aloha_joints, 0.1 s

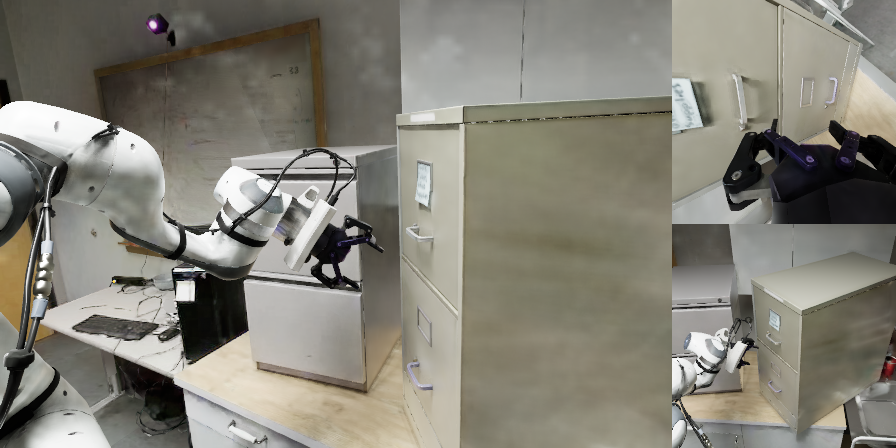R joints -14 -21 8 -135 -60 142 -5, 555 -153 459, 51 -62 -59, -38 46 -81, 88. Camera -168 -555 750, 81 54 -23, 54 -84 -6
[-0.252, -0.362, 0.132, -2.362, -1.049, 2.480, -0.092, 1.00]

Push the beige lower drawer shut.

done
